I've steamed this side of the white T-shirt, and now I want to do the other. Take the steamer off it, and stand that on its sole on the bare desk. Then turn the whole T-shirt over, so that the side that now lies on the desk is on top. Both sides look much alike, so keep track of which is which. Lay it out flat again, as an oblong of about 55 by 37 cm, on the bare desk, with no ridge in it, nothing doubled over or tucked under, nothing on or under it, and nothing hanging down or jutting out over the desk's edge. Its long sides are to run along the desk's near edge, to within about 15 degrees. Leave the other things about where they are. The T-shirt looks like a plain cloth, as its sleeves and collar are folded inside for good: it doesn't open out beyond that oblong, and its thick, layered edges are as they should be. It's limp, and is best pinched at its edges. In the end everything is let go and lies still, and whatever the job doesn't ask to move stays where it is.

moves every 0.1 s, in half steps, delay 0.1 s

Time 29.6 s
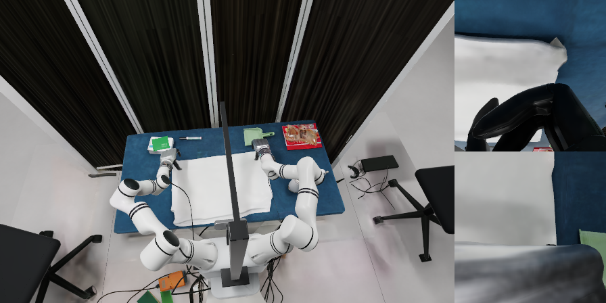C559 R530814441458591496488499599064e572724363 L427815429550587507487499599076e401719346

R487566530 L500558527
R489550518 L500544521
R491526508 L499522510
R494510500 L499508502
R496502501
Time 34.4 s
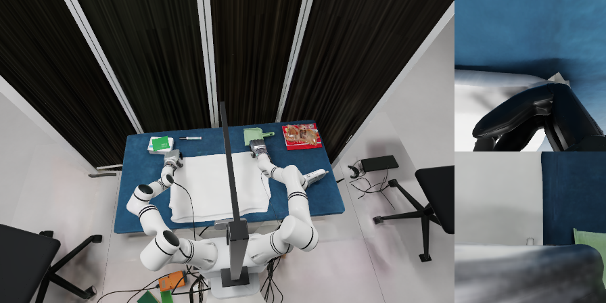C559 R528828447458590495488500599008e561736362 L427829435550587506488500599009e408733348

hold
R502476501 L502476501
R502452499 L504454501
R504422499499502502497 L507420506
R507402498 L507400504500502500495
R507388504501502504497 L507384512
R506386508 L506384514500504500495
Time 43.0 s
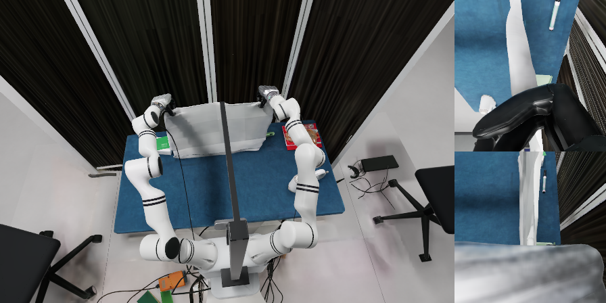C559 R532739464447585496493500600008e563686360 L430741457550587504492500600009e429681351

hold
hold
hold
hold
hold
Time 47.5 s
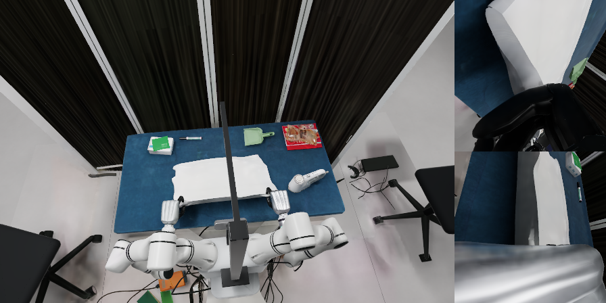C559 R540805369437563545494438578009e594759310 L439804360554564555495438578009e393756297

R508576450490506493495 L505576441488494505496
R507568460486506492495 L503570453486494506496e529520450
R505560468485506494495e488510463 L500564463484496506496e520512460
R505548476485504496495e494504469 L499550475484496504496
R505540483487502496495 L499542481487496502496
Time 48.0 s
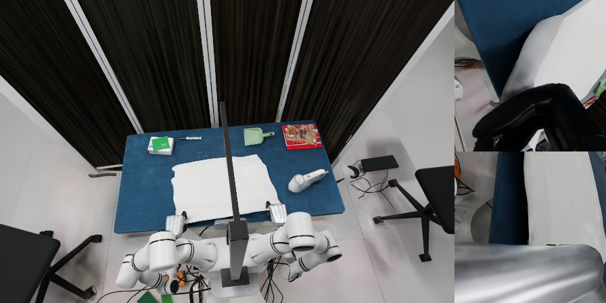C559 R541820359442570541493446584009e589764302 L440819349550571549494446584009e400762288

R505520497493502496495 L499522502492500500496
R504506509497504497495 L496508520
R501498519 L494498536500502500496
R500498521500504500495 L493498540500502500496
R501498519500504500495 L494496536499504502496
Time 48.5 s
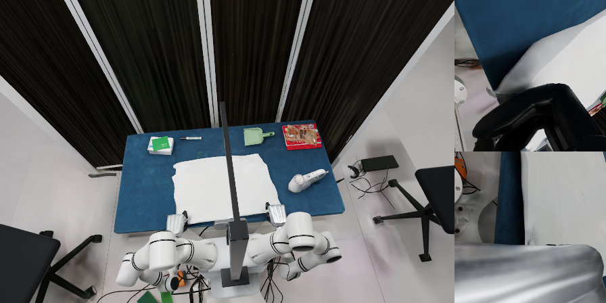C559 R541823361444573538494450587009e589765301 L440823353550573546495450586008e399762290

R499498516500504500495 L495498532
R501500511 L494500519
R501502504 L496500507
L497500503
L497500503
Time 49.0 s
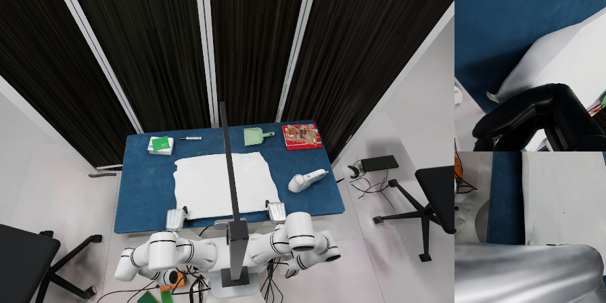C559 R541823363444573539496450587009e589765302 L440823357550574545497450587008e398761293

L495500503
L495500503
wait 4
R502500501500502500540 L500500500500500500540
R502500501500502500540 L500500500500500500540
R500498500500500500540 L502500501500500500540
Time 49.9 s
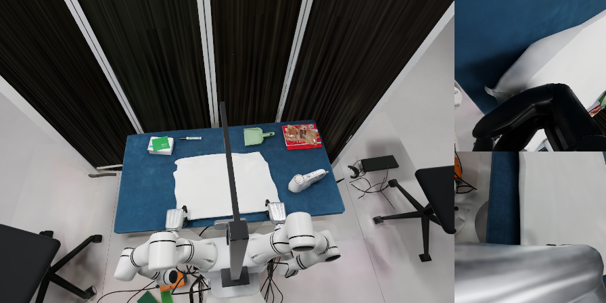C559 R541823363445573540497450587036e588765302 L439823357550574545496450587035e397761294

R496498499500498500534 L504498499501502498537
R496500499500498500523 L504498499501502498526
R496500499500498500510 L502500499500500500512
R498500499500500500505 L502500499500500500505
hold
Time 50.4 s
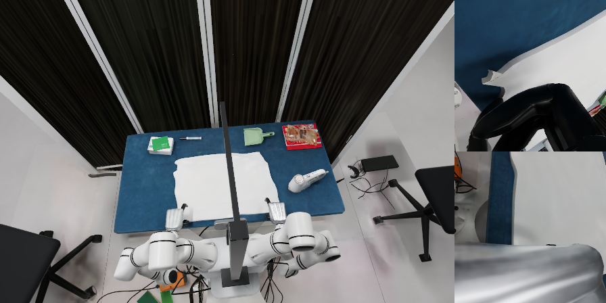C559 R541823363445573540496450587066e589765302 L439823357550574545496450587068e397760294

hold
hold
R503490484 L501490484
R508480471 L497480468
R521452477 L483454474
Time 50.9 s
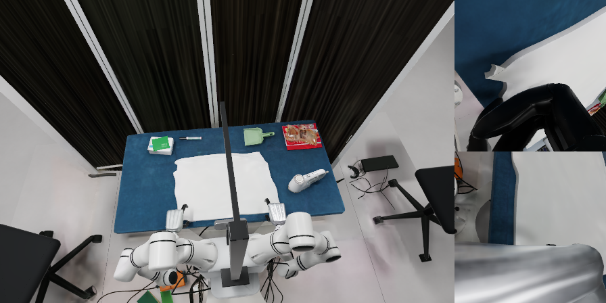C559 R541821360445573540496450587066e591762302 L439821354551574545496450586068e395758293

R530428490 L471430485
R541414508 L458414500
R548414520 L449412510
R546432522 L450432513
R539452517 L457452511
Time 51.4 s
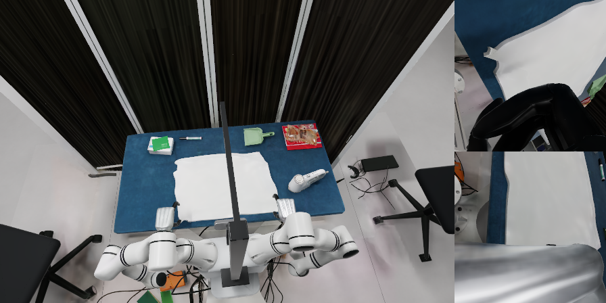C559 R551802362445573540497450587066e602752304 L430802354551573545496450586068e385746294

R522478509 L477476506
R508494502 L493492504
hold
hold
hold
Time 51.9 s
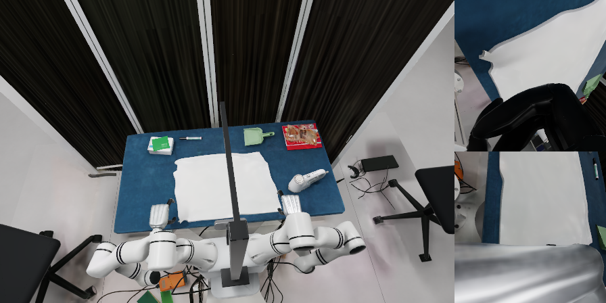C559 R553799363445573540496450587066e605747306 L427799355551574545496450586068e382740295

hold
hold
hold
hold
hold
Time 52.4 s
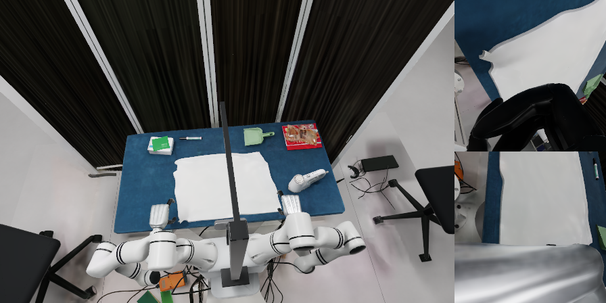C559 R553799363445573540496450587066e605747306 L427799355550574545496450587068e382740295

hold
hold
hold
hold
hold
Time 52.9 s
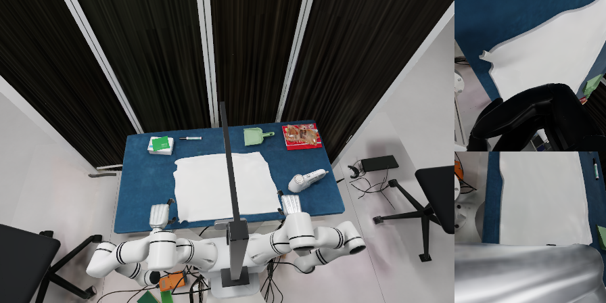C559 R553799363445573540496450587066e605747306 L427799355550574545496450587068e382740295

done
